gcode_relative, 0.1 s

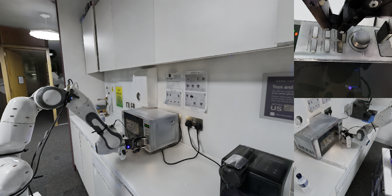R 694 -179 87, 90 -42 -13, -12 6 -99, 58. Camera -89 -780 556, 80 58 -15, 59 -81 -2

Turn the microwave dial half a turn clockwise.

G91 G1 X0.0 Y0.0 Z0.0 A0.0 B0.0 C0.0 S17.9
